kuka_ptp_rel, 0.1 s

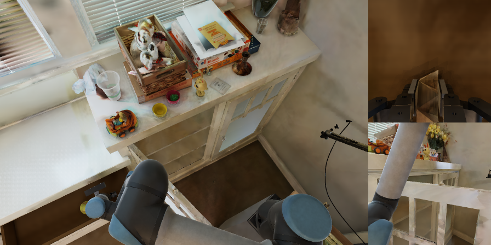R joints -148 -1 70 -174 -104 43, 577 442 2, 34 -8 -94, -22 -97 0, 20. Camera 158 291 1256, 35 -31 -89, -65 -76 1

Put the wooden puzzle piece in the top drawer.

GRIP(37.8)
